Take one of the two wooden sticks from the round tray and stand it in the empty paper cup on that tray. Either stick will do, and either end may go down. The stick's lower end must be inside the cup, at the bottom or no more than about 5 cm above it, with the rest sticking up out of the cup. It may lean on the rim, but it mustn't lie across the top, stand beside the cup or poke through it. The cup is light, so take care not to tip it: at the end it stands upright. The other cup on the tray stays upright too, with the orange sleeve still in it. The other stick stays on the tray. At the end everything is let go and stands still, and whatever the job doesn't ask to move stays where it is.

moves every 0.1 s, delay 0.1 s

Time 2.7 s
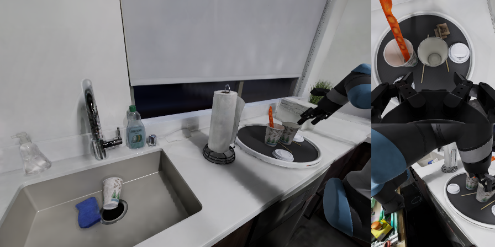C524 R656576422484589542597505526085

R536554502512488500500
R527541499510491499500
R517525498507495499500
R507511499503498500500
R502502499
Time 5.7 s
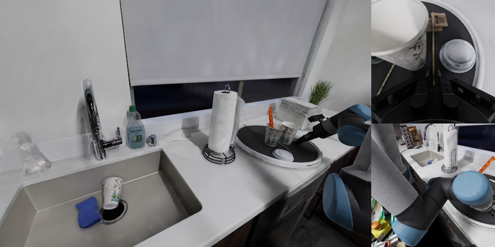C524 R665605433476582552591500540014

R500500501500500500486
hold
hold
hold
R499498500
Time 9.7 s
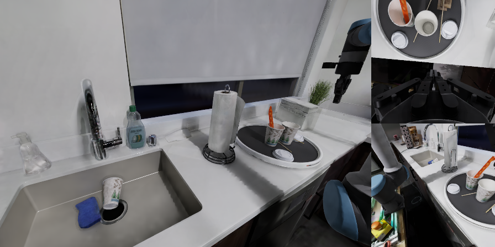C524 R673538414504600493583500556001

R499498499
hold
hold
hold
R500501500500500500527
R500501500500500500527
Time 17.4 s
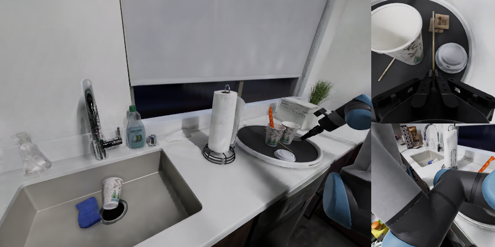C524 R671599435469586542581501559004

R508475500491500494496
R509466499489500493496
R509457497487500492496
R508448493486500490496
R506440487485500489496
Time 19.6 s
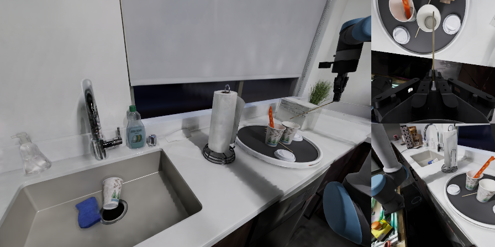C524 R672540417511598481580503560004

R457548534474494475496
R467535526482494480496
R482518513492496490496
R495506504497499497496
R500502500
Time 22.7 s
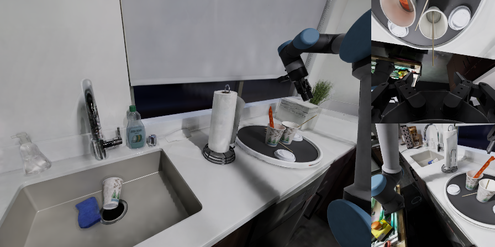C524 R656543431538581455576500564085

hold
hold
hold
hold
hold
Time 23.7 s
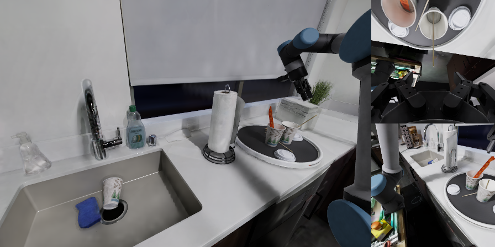C524 R656543431538581455576500564085

done
